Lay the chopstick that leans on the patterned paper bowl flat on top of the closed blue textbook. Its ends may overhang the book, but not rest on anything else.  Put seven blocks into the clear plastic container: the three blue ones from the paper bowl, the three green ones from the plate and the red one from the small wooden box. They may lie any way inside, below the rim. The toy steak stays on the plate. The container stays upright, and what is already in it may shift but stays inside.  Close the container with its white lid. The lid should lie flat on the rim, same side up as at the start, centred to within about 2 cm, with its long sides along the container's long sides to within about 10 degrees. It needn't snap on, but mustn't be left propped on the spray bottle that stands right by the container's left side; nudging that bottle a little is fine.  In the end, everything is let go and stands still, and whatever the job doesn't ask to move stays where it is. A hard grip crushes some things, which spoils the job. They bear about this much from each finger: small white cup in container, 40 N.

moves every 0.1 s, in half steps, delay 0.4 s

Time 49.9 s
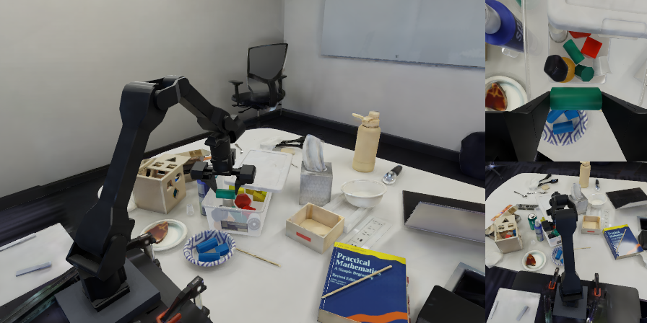C526 R486626452503598518598501479056

R505562510
R503552510
R502550506
R500526506502502500514
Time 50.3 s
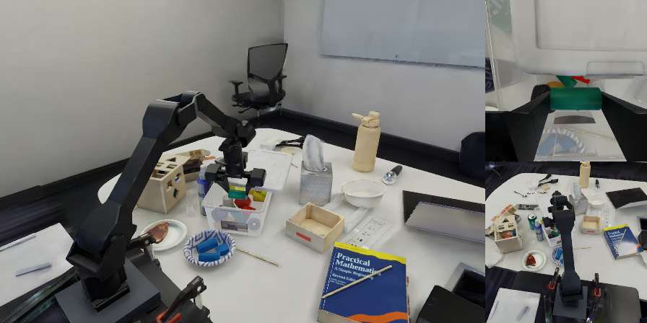C526 R493638464504598520597501474056

R500508502502502500513
R500500500500500500510
hold
hold
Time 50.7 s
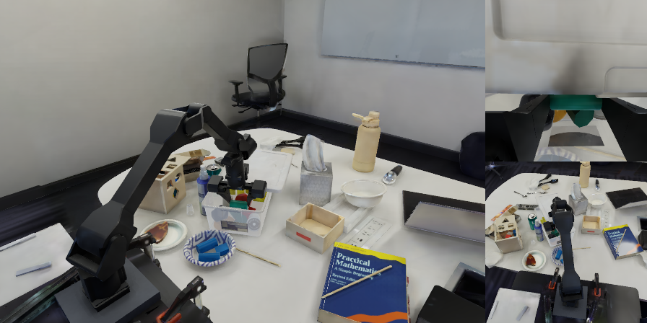C526 R494646464505598521597501474057

hold
hold
hold
hold
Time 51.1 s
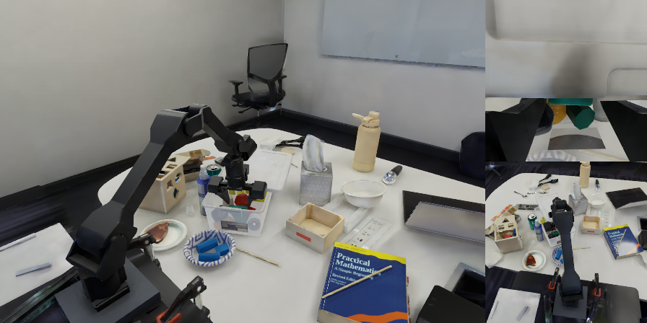C526 R494646465505598521596501473068

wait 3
R500472496
R498444492
R491414484498496500500
R489396481498492498500
R483428475496464492494
R478468469491438486494
R474492461489424485493
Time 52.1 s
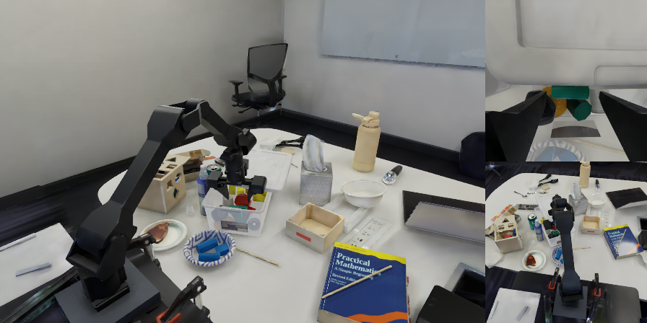C526 R493639464505598521596501474068

R474492459489424485500
R472492457489424485492
R472494455489424485500
R472498455489424485493
